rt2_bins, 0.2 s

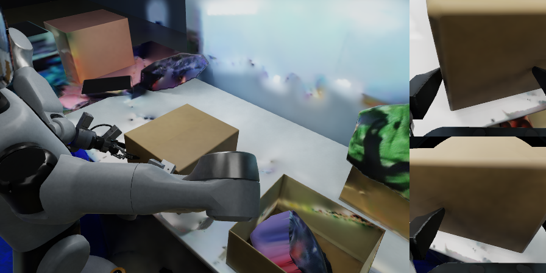R 394 -84 165, 71 37 -60, 30 -93 -22, 98. L 386 125 164, 74 -32 -60, -24 -95 21, 98. Camera -46 -680 924, 57 55 -61, 70 -72 0

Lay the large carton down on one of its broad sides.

0 126 127 120 130 128 131 0 125 128 120 126 127 126 0
